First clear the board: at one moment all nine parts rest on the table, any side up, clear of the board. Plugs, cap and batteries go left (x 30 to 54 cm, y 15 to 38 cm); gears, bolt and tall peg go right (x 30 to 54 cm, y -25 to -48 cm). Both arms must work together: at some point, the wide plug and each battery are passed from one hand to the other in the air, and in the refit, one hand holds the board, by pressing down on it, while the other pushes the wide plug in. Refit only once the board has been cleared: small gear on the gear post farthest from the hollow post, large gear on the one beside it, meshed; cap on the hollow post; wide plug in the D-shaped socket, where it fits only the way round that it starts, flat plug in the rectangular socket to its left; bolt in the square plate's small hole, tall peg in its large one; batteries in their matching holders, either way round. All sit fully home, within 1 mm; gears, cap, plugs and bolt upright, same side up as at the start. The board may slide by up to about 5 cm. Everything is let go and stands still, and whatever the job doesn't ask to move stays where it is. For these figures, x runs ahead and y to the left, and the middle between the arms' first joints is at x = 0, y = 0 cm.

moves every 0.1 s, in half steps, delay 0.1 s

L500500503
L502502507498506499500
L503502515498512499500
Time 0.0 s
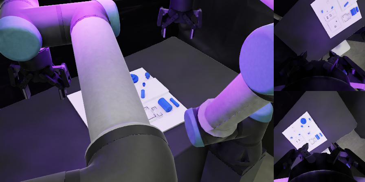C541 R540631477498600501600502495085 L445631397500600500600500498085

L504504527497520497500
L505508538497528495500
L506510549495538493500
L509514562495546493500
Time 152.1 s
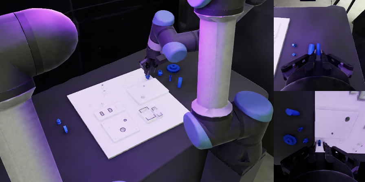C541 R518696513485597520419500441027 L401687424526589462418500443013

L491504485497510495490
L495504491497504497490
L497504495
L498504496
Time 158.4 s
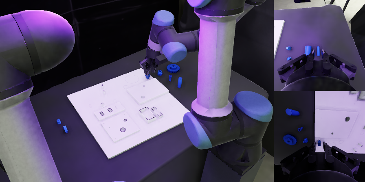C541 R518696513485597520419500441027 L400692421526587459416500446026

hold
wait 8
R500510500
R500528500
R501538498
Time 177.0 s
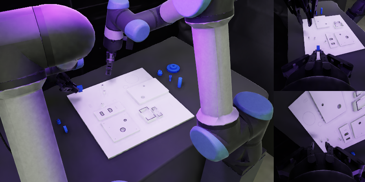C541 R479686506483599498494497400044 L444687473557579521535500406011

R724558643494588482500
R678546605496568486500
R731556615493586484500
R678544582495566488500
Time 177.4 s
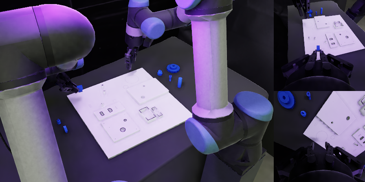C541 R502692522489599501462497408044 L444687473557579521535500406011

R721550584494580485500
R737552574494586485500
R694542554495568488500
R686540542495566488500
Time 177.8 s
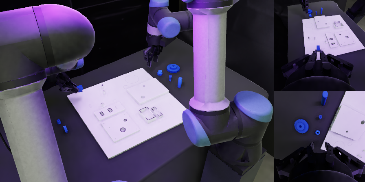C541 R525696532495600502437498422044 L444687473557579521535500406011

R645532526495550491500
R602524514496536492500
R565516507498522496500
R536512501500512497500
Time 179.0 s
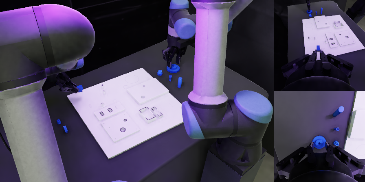C541 R547701536500600500419500442044 L444687473557579521535500406011

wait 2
L500490500
L500480500
L500470500
L499462502
L499456502
L499454502
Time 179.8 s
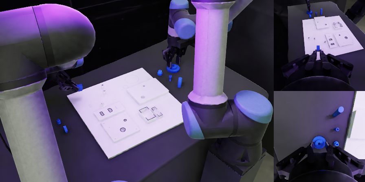C541 R547701536500600500419500442044 L444685473558579521535499406011

L499454502
L499452502
L499452502
L499452502
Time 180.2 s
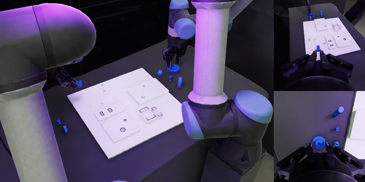C541 R547701536500600500419500441044 L444680473558579521535499406011

L499462502
L499470502
L499480502
L499486502
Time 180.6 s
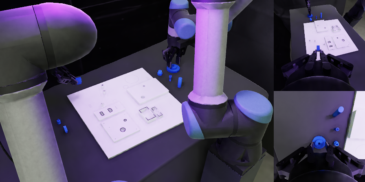C541 R547701536500600500419500441044 L444677473558579521535499406011

L499488502
L499490502
L499490502
L499494502
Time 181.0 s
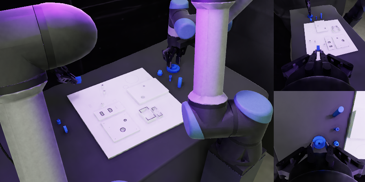C541 R547701536500600500419500441044 L444676473558579521535499406011

L499496502
hold
hold
hold
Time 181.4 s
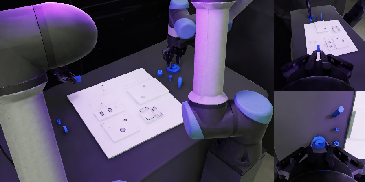C541 R547701536500600500419500441044 L444675473557579522535500406011

hold
L500504497
L497512495500506503490
L492522488499514507490
L485534480501524511490
L480546471500534516490
L475556461499546517490
L470566452498556519490
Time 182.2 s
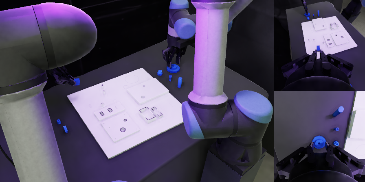C541 R547701536500600500419500441044 L442679470555582516525502403011

L465570442496566520490
L462572433495574519490
L460572426493582515490
L458568419491588511490
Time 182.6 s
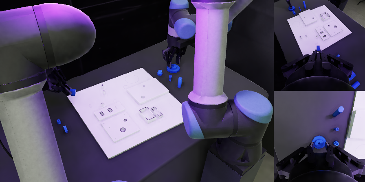C541 R547701536500600500419500441044 L438686463550587500497502400011

L456564415491592505490
L456556412489594501490
L456548412488594495490
L458540413488592490490
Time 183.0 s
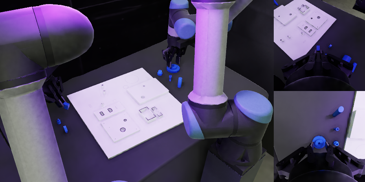C541 R547701536500600500419500441044 L433693455545588482465498406011

L459532417487588487490
L463526423487582484490
L466520431488574483490
L470516442488564483490
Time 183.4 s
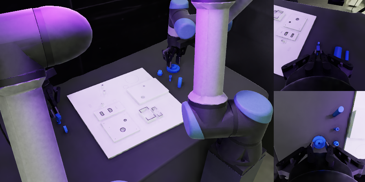C541 R547701536500600500419500441044 L427696443537584460430497428011

L476512454490550484490
L483508468492536488490
L489506478494524492490
L495506488495514496490
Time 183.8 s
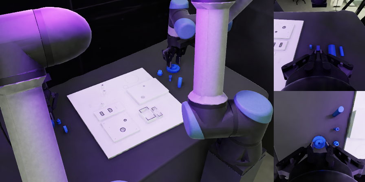C541 R547701536500600500419500441044 L424697438533580450417499444011

L498506493497508497490
L500506497
L501506498
L503506500
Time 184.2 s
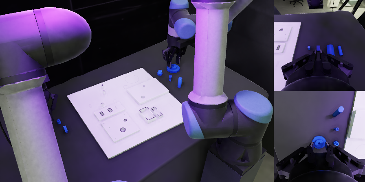C541 R547701536500600500419500441044 L424697437532580449416499447011

L503504500
hold
hold
hold
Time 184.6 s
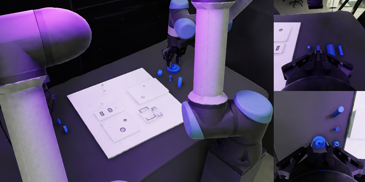C541 R547701536500600500419500441044 L424698437532579448415499447011

hold
L500512500
L500536497
L500548497
L501544496
L501532496
L501520496
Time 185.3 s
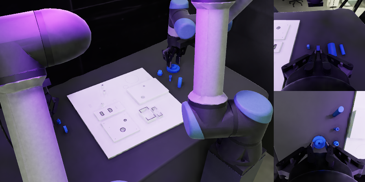C541 R547701536500600500419500441044 L424703437532579448415499447011

L501510496
L500506497
L500504497
hold
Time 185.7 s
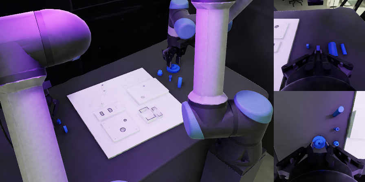C541 R547701536500600500419500441044 L424704437532579448415499447011

hold
hold
hold
hold
L500502500
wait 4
L500502500500500500514
L500502500500500500514
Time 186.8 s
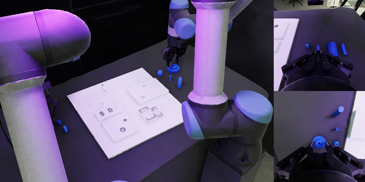C541 R547701536500600500419500441044 L424705437532579448415499447011

L500502500500500500514
L500500500500500500514
L500500500500500500510
hold
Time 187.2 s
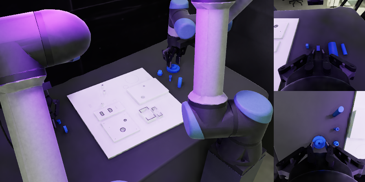C541 R547701536500600500419500441044 L424705437532579448415499447025

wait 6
L500490500
L500482500
L500472500
L499464502
L499460504
